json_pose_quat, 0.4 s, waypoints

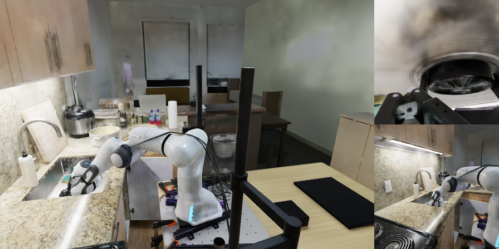R 697 -497 -162, 50 -35 -79, 57 82 -1, 81. Camera 181 811 673, -20 -94 -29, -98 21 0
{"arm": {"position": [0.697, -0.497, -0.162], "rotation": [0.308, 0.282, 0.903, -0.100], "gripper": 0.081}}

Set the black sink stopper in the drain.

{"arm": {"position": [0.699, -0.497, -0.149], "rotation": [0.319, 0.289, 0.897, -0.103], "gripper": 0.040}}
